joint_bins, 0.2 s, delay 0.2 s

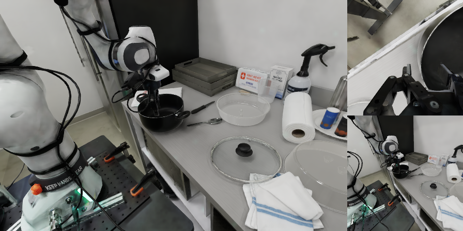R joints -11 1 22 -155 -5 156 59, 402 83 143, 0 0 -100, 69 72 0, 50. Camera 35 -474 540, 53 65 -55, 72 -69 -12

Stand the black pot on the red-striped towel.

129 142 123 129 109 139 142 153
